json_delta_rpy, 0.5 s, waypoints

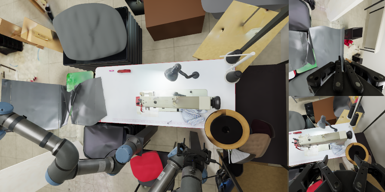R 266 -191 415, 47 -1 -88, -2 -100 0, 87. L 200 1010 538, -7 54 -84, -11 83 54, 5. Camera 484 -134 1175, -3 29 -96, 14 -95 -29

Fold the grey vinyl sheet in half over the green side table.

{"left": {"position": {"x": -0.1, "y": 2.8, "z": -0.8}, "rotation": {"roll": 0.3, "pitch": 0.0, "yaw": 0.0}, "grip": 0.00}}
